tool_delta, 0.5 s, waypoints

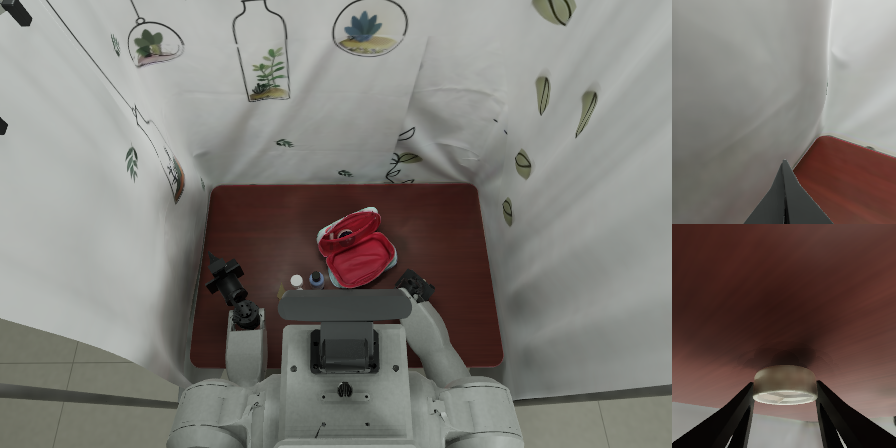R 257 1318 388, 35 87 36, -73 1 69, 45. L -357 1129 419, -57 7 82, 82 4 57, 0. Camera 1346, 0 91 41, 100 1 0

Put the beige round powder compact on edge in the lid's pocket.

R485501443462530540486 L500500500
